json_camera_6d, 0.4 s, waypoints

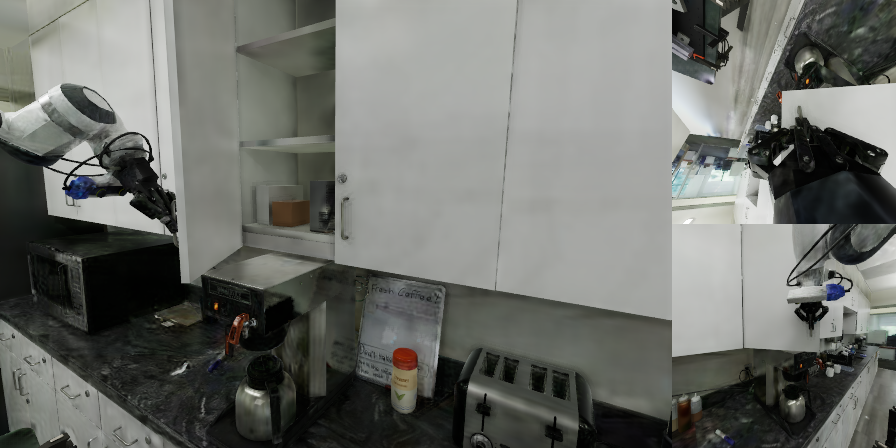R -363 5 743, 57 82 6, 10 -14 98, 9. Camera 688, 1 -99 -14
{"arm": {"position": [-0.363, 0.005, 0.743], "rotation": [-0.817, 0.552, 0.166, 0.103, -0.143, 0.984], "gripper": 0.009}}

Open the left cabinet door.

{"arm": {"position": [-0.433, 0.002, 0.753], "rotation": [-0.790, 0.528, 0.311, 0.282, -0.136, 0.950], "gripper": 0.000}}
